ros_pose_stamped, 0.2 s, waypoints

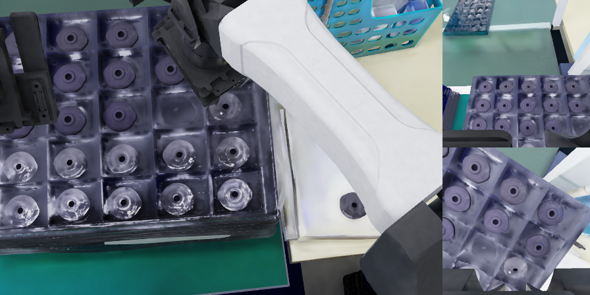R 350 -13 229, 23 6 -97, 48 -88 5, 27. L 337 211 334, 77 1 -64, -1 -100 -3, 72. Camera 97 19 848, 29 -3 -96, -11 -99 0
right_pose: {position: {x: 0.3503, y: -0.0128, z: 0.2293}, orientation: {x: -0.961, y: -0.248, z: -0.121, w: 0.003}}
right_gripper: {position: 0.0267}
left_pose: {position: {x: 0.3374, y: 0.2110, z: 0.3338}, orientation: {x: -0.906, y: 0.009, z: -0.423, w: 0.010}}
left_gripper: {position: 0.0725}

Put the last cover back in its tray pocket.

right_pose: {position: {x: 0.3186, y: -0.0570, z: 0.2344}, orientation: {x: -0.972, y: -0.216, z: -0.097, w: -0.005}}
right_gripper: {position: 0.0265}
